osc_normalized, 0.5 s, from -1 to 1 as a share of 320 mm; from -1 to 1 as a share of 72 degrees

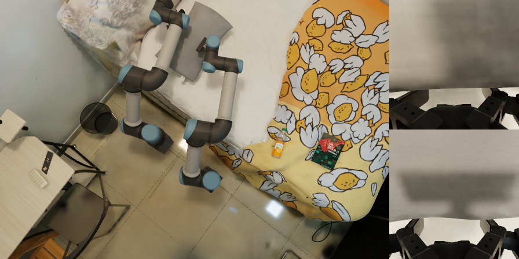R 616 243 -2, 8 9 -99, 99 7 8, 85. L 653 517 9, 1 -39 -92, -100 1 -2, 85. Camera -13 -123 1558, 12 10 -99, 61 -79 0

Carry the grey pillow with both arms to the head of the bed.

[-0.004, 0.055, -0.135, 0.000, 0.000, 0.000, -1.00, 0.000, 0.055, -0.133, -0.002, 0.000, -0.001, -1.00]
